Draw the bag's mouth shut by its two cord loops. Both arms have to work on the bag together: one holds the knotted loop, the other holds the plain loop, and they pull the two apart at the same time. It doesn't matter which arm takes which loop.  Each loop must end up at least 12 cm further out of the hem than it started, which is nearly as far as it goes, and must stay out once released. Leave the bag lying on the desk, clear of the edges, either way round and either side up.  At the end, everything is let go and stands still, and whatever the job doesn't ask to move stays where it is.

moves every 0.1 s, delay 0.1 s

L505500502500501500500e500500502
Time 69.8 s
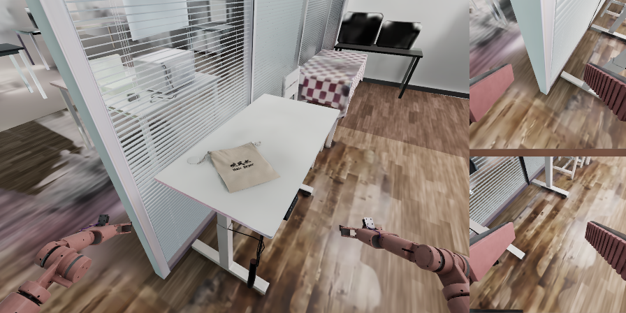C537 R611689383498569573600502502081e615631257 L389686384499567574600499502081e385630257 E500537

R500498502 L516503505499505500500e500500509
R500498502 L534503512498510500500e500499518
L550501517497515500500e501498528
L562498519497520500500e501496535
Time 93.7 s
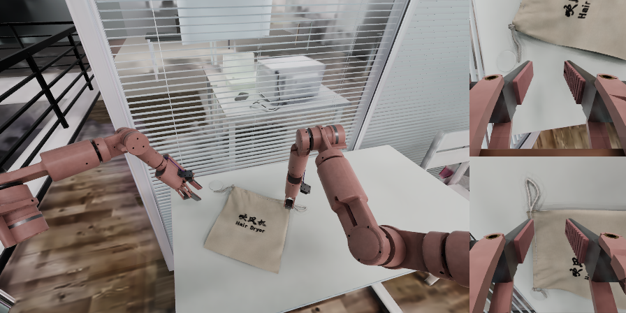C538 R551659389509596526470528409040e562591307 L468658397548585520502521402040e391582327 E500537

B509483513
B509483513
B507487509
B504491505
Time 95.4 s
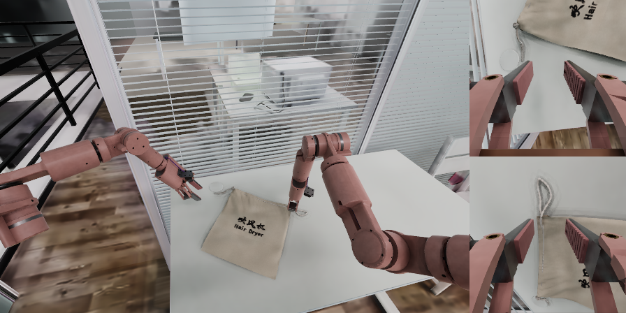C537 R555660389508596527470528409040e565590305 L468653395548585519502521402040e391577326 E500537

R504505502
R504505502500499500500
R504504502
R503504501
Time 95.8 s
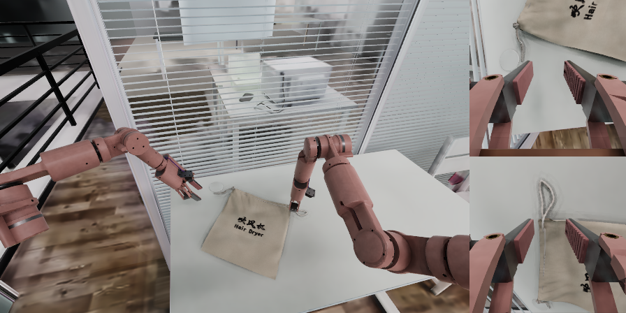C537 R556661390508596528471529409040e566590305 L468653395548585519502521402040e391577326 E500537

R503504501
R503503501
R502503501
R502503501
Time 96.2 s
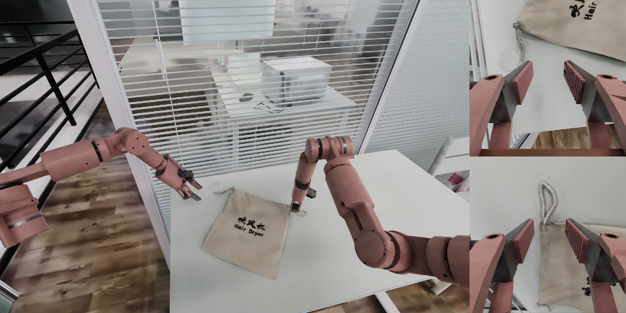C537 R557663391508596528471529409040e566591305 L468653395548585519502521402040e391577326 E500537

R502502501500499500500
R502502501
R501502501
R501502501
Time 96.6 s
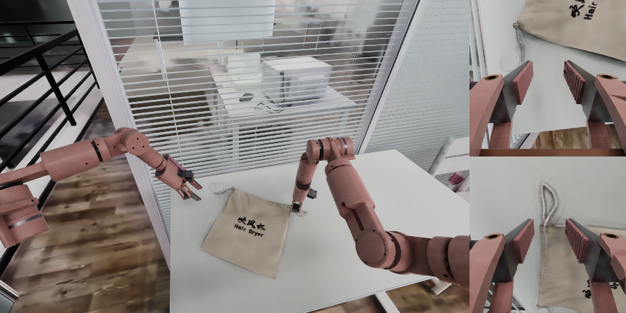C537 R558664391508596528472529408040e567591306 L468653395548585519502521402040e391577326 E500537

R502502501
R502502501
R501502500
R501502500
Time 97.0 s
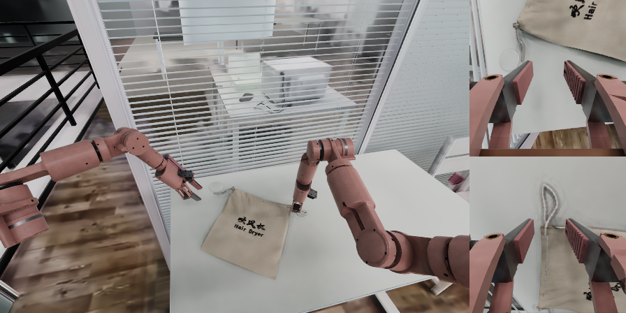C537 R559664391508596528472529408040e568591306 L468653395548585519502521402040e391577326 E500537

R502502501
R502502501
R501502501
R501502501
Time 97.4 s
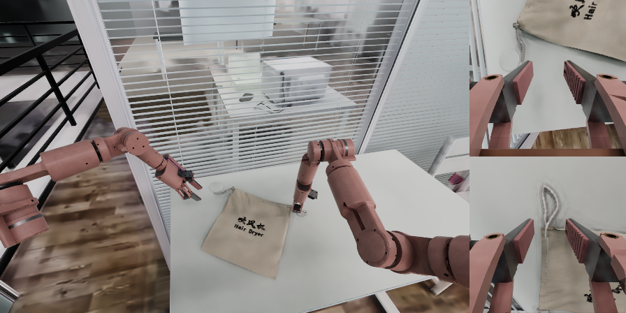C537 R559665392508596528472529408040e568592306 L468653395548585519502521402040e391577326 E500537

hold
hold
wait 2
R501504501500499500492
R501507502499499499492
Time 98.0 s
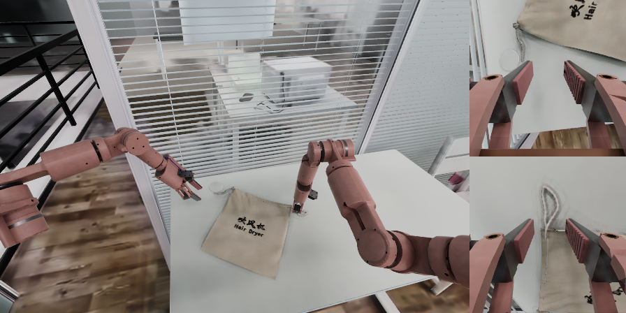C537 R559666392508596528472529408039e568592306 L468653395548585519502521402040e391577326 E500537

R501505501499500499495
R500504501
R500506502
R501505501500499500500
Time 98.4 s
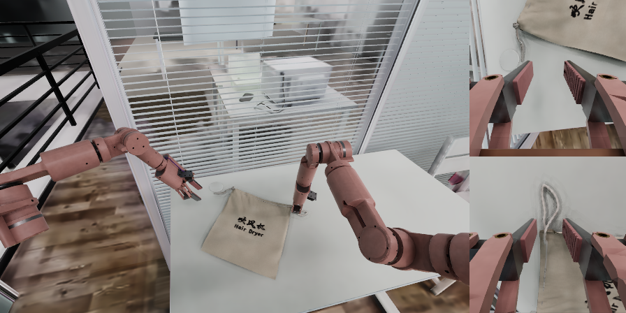C537 R559669392508596527473528408033e569591307 L468653395548585519502521402040e391577326 E500537

R501505501
R500505501
R500504501
R501504501
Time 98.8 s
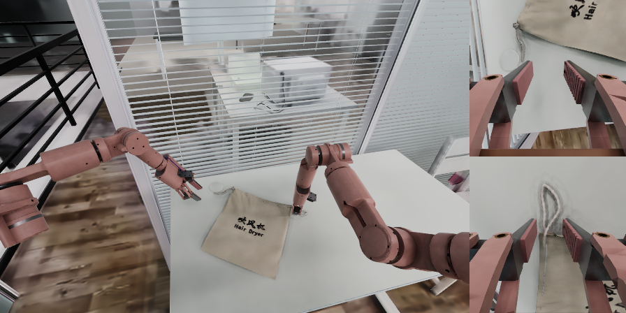C537 R560670393508596527474528408033e570591308 L468653395548585519502521402040e391577326 E500537

R501504501
R501504501
R500503501
R500502501
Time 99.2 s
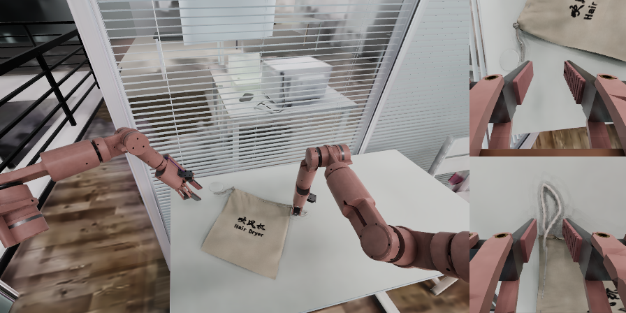C537 R560672393508596527474528408033e570591308 L468653395548585519502521402040e391577326 E500537

R501502500
R500502500
R500503501
R500503501500499500500
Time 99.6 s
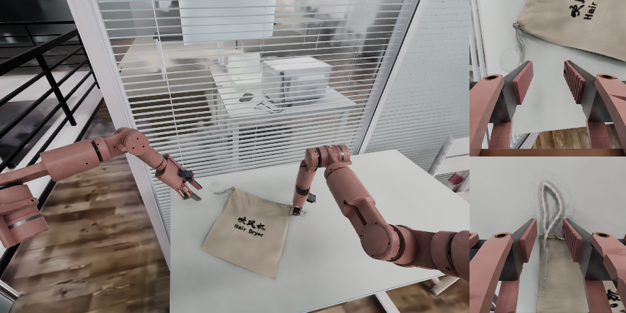C537 R560673394508596527474528408033e570591309 L468653395548585519502521402040e391577326 E500537

R500502500
R501502500
R501502501
R500502501
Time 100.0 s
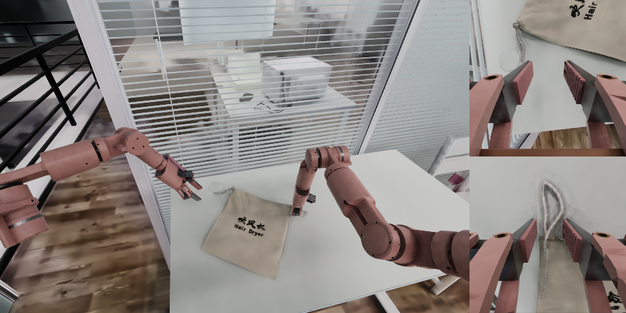C537 R560674394508596527475528408033e571591309 L468653395548585519502521402040e391577326 E500537

R500502500
R500502501
R500503501
hold
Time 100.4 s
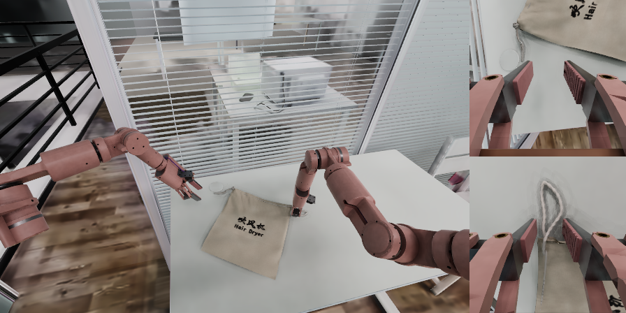C537 R560675394508596527475528407033e571590309 L468653395548585519502521402040e391577326 E500537

R501500500500500500467
R500500500500500500467
R500501500500500500479
R500500500500500500480
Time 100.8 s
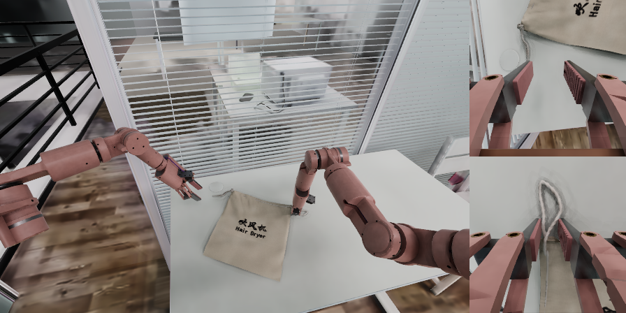C537 R560675394508596527475528407021e571590309 L468653395548585519502521402040e391577326 E500537

R500500499500500500480
hold
hold
hold
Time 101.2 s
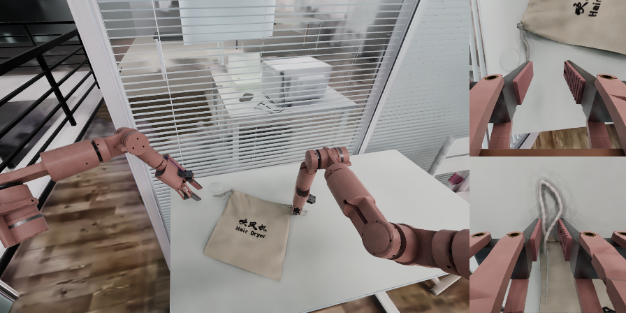C537 R561675394508596527475528408020e571590309 L468653395548585519502521402040e391577326 E500537

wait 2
R498500501500498500490 L501503500499498499500
R496498502500497500490 L501505500498497498500
R495497502500496500490 L501507500498495498500
R494497503500495500490 L502508500498494497500
R496498502500496500490 L501507499499496497500
